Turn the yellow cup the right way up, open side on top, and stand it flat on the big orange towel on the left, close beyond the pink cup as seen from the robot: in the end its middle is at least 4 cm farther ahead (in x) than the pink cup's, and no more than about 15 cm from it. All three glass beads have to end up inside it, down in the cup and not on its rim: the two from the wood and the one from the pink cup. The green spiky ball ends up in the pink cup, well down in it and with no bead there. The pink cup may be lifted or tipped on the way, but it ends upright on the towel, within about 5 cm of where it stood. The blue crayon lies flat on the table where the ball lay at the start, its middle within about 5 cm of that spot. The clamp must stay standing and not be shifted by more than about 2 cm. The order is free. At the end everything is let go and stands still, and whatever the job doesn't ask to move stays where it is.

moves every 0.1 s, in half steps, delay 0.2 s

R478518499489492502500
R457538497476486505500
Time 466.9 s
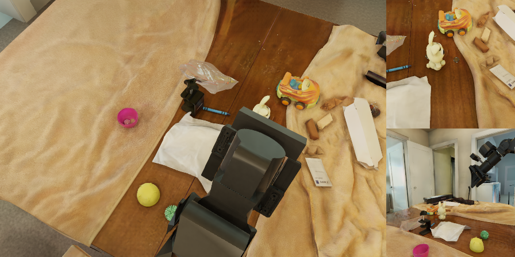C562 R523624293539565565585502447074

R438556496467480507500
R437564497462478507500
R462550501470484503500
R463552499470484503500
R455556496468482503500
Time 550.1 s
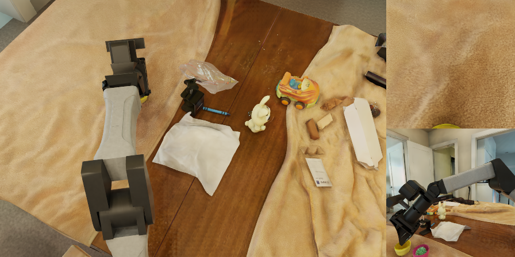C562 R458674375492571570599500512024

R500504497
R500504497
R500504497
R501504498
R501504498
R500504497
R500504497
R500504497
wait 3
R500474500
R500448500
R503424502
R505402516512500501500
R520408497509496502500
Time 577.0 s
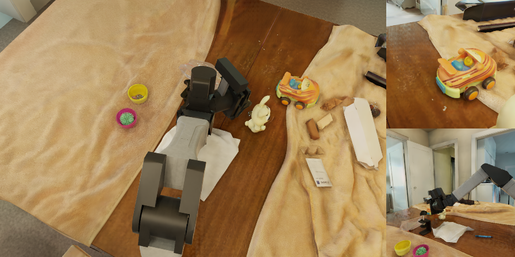C562 R538670364583528549551497414026

R510572493486510479500
R505578484480512487500
R502574481478510493500
R501562483481510495500
R498554486485508496500
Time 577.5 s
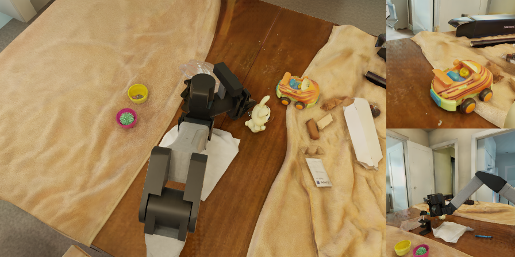C562 R542673365588516545546494412026

R497554485485508496500
R496558482482508497500
R495556486484506498500
R493554490486502499500
R492552494486502499500
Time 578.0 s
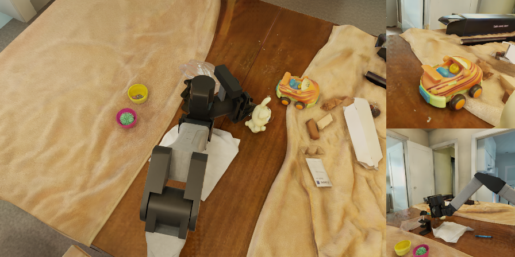C562 R543675363590515540541490410026

R491552496486500499500
R491552496487500500500
R491552496487500500500
R491546496489500502500
R491528498493500500500
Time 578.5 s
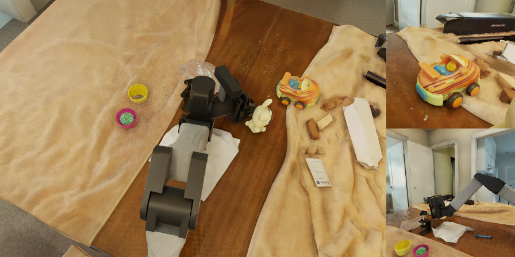C562 R544675362591515539540489409026

R493506502
R498494503
R500492503
R502494501
R502496501
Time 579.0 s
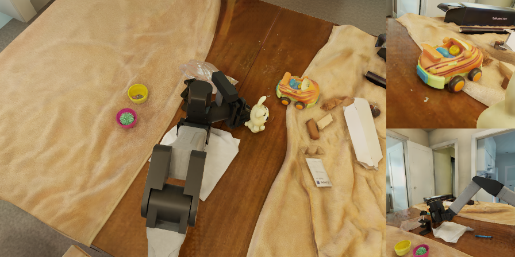C562 R542682361591518538540484410026

R502496501
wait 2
R499498504
R498500506500504500500
R499502504
R497510498
R496518495
